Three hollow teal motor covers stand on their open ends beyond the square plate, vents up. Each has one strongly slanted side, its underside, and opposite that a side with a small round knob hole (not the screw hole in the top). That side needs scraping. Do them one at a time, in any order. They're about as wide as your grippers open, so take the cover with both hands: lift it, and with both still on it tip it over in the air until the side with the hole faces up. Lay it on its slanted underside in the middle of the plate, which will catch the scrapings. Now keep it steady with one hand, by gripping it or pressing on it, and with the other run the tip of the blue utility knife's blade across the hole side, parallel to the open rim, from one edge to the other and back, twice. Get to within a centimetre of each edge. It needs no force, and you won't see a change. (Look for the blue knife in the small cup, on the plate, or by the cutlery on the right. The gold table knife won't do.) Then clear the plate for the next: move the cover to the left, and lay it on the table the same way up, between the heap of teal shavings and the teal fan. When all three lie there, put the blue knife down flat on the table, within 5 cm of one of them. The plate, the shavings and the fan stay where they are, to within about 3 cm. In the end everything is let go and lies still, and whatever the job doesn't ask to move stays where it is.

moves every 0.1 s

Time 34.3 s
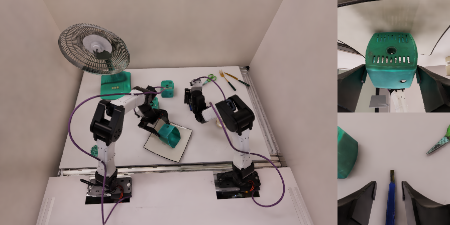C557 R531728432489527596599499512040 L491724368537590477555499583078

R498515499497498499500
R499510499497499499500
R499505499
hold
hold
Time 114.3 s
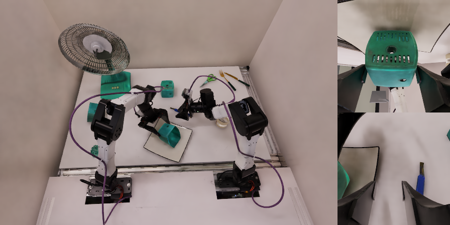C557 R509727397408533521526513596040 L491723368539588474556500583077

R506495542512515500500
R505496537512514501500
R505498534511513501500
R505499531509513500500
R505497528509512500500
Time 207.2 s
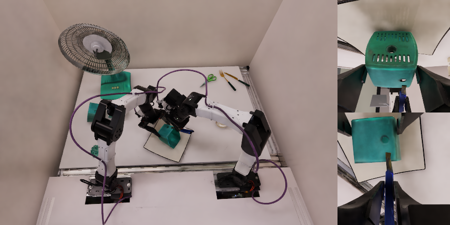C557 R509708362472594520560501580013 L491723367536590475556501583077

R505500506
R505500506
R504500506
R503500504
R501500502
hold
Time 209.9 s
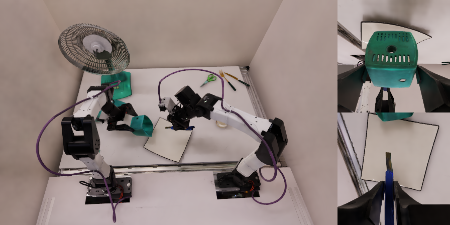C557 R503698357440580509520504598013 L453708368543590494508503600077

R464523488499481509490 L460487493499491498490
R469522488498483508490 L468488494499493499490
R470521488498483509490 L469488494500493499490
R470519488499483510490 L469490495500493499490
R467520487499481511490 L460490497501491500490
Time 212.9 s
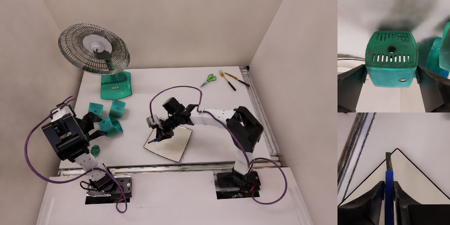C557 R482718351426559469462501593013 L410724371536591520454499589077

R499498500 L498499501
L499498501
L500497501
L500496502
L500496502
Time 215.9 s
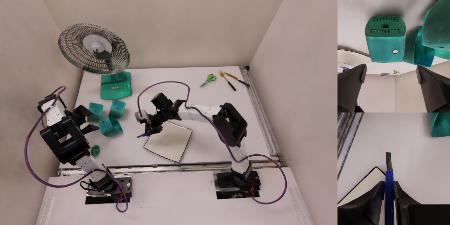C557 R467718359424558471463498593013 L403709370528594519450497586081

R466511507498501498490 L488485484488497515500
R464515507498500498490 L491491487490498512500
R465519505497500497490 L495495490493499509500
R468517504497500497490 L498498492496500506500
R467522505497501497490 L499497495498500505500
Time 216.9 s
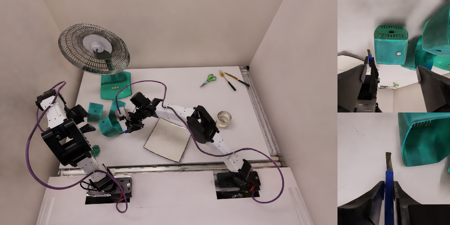C557 R442729369424559471463498593013 L400706367516598510448500585081

R486521497498500498490
R488518496
R489514495
R492513494
R495514493
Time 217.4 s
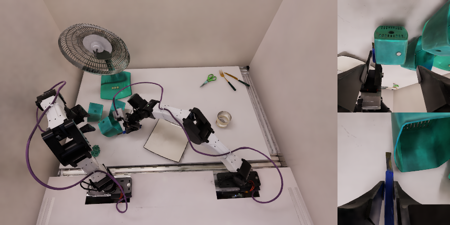C557 R438733370425559471463499593013 L400706367516598510448500585081

R497516493
R497517493
R496516493
R496514494
R496512494
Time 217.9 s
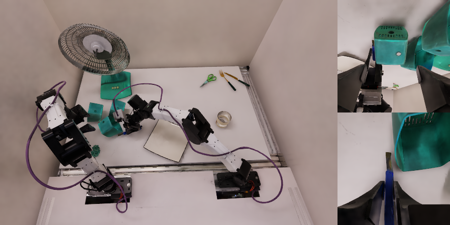C557 R439736370425560470463500593013 L400706367516598510448500585081

R496511494
R496509494
R496509494
R497509494
R498509494
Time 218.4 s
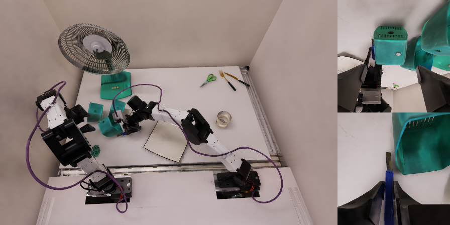C557 R437736369425559470463499593013 L400706367515598510448500585081

R501508496
R503506498
R503504500
R502502501
R501499502
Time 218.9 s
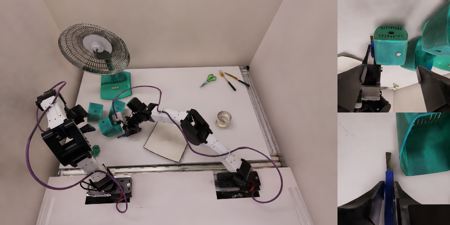C557 R437738368425559470463500593013 L400706367516598510448500585081

R501499502
R501499501
R501499501
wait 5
R501499501500500500520
R501499501500500500520
R500499500500500500518
hold
hold
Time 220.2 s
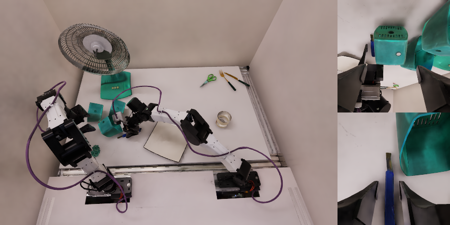C557 R437738368426559470463500593032 L400706367516598510448500585081

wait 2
R500496500
R500492500
R501483500
R501475500
R511458505
R520440511
R518442511502500503500
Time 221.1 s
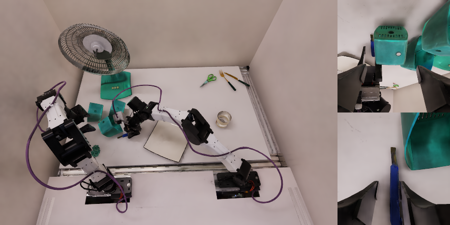C557 R441736368428562469463505593032 L400706367516598510448500585081

R512446510502500505500
R505461505502499505500
R502477497501497503500
R501485494500497502500
R500485494501497502500
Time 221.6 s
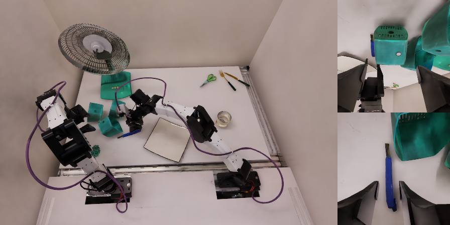C557 R444728372426561471466503594032 L400706367516598510448500585081

R499484495501497503500
R498484497501497503500
R498484497501498503500
R497487499501499503500
R497491500
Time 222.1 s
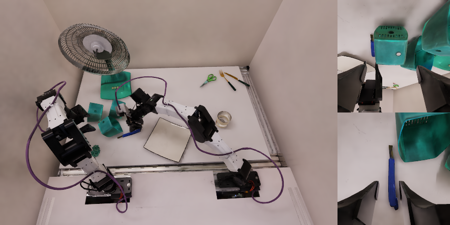C557 R444725371426560469463502593032 L400706367516598510448500585081

R497495500
R497500501
R498503501
R498503501
R498503501
R498503501
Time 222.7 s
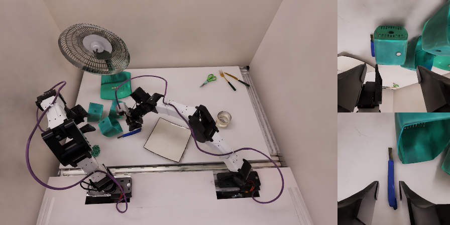C557 R443723371425559470463501593032 L400706367516598510448500585081

R499504500
R499504500
R500504500
R500504500
R501504500
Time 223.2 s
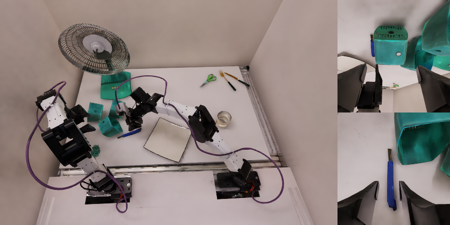C557 R443723371425559470463500593032 L400706367516598510448500585081

R501504500
R501504500
R501504500
R501504500
R501504500
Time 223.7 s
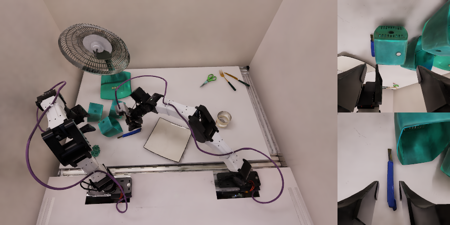C557 R443723371425559470463500593032 L400706367516598510448500585081

R501504500
R501504500
R501504500
R500504500
R501504500
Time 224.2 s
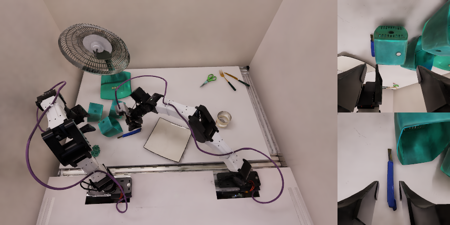C557 R443723371425559470463500593032 L400706367516598510448500585081

R501504500
R501503500
R501504500
done
